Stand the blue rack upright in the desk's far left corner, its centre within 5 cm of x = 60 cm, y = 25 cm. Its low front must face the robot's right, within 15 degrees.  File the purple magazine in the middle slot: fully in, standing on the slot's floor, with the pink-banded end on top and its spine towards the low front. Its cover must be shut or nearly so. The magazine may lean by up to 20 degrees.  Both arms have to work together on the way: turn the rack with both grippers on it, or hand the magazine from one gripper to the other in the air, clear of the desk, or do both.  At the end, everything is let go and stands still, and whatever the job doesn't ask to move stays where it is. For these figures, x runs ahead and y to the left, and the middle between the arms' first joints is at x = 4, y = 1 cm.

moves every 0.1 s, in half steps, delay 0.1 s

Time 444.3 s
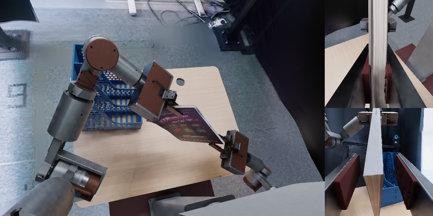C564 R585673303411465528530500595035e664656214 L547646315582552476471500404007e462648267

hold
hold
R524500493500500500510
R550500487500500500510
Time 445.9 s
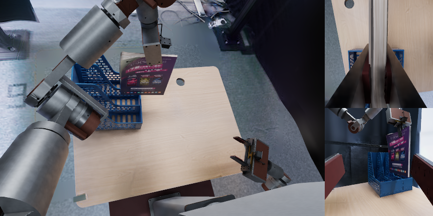C564 R606673297411465528530500595070e677653209 L524643358526597499511496401007e462609301

hold
hold
hold
L473502500498498500493
L449504501
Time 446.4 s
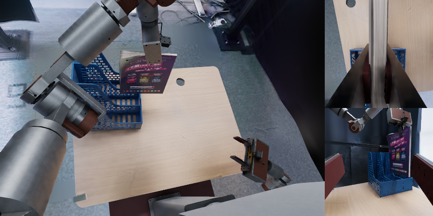C564 R606673297411465528530500595070e677653209 L523642359526597499511496401007e459607301

L426508500496500501493
L410508500494500501493
L403510501494498501493
L403512501494498501493
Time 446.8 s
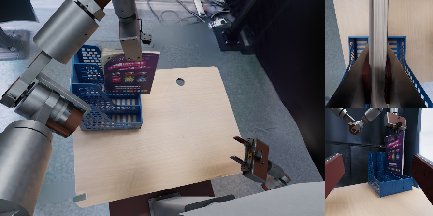C564 R606673297411465528530500595070e677653209 L507644359526597497511493401007e450607299

L422532501
L438552500496498501493
L464568498
L484574498
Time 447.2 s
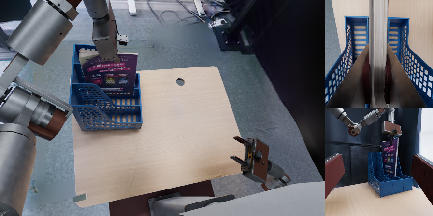C564 R606673297411465528530500595070e677653209 L492652359525597493512490401007e442609295

L490574498
L494572499
L497552497
L498532498
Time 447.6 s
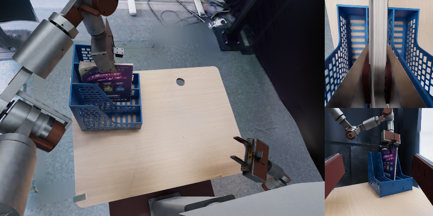C564 R606673297411465528530500595070e677653209 L490667359525596493512489401007e441616291

L500522500
L500518500
L500510500
hold
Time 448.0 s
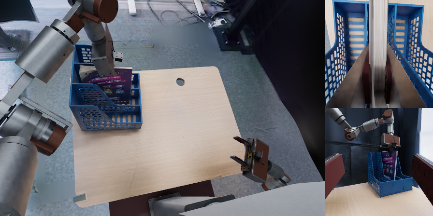C564 R606673297411465528530500595070e677653209 L490672359525596493513489401007e441618290

L500502500500500500523
L500502500500500500523
L500500500500502500511
hold
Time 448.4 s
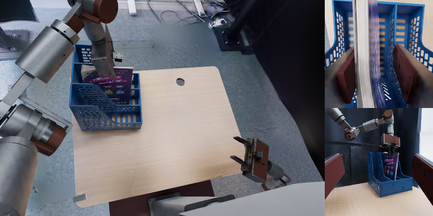C564 R606673297411465528530500595070e677653209 L490672359525596493513489401029e441618290

hold
hold
L494476501500500500512
L487450503500500500512
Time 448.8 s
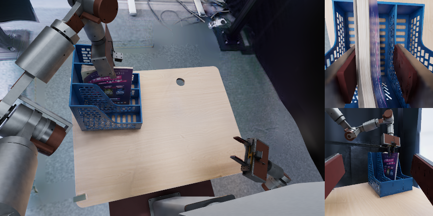C564 R606673297411465528530500595070e677653209 L489671359525596493512490401033e441617290

L480430506502500500520
L478418507502500500517
L480428508500500500516
L482438506500500500512
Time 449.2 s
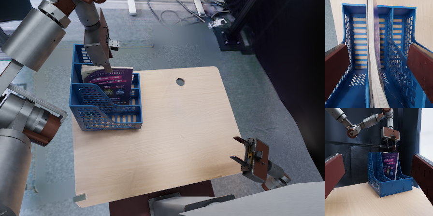C564 R606673297411465528530500595070e677653209 L486656360525597493512490401062e439611293

L489466504
L498492502
hold
hold
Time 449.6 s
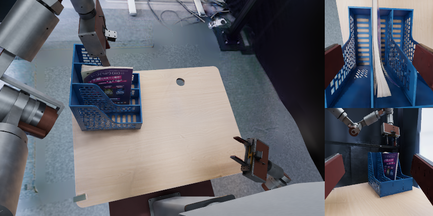C564 R606673297411465528530500595070e677653209 L484650361525597494512491401069e438607294

hold
hold
hold
hold
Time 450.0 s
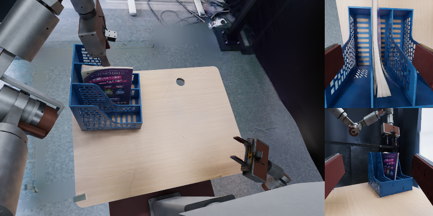C564 R606673297411465528530500595070e677653209 L484650361525597494512491401069e438607294

hold
hold
hold
hold
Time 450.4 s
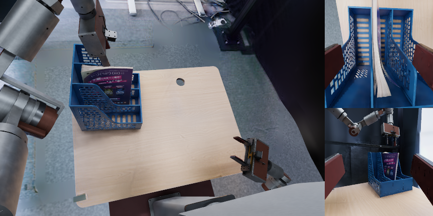C564 R606673297411465528530500595070e677653209 L484650361525597494512491401069e438607294

hold
hold
hold
hold
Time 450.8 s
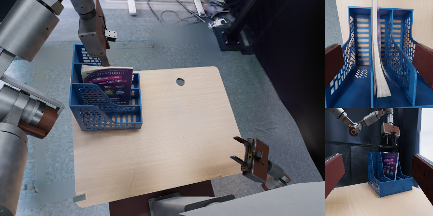C564 R606673297411465528530500595070e677653209 L484650361525597494512491401069e438607294

done
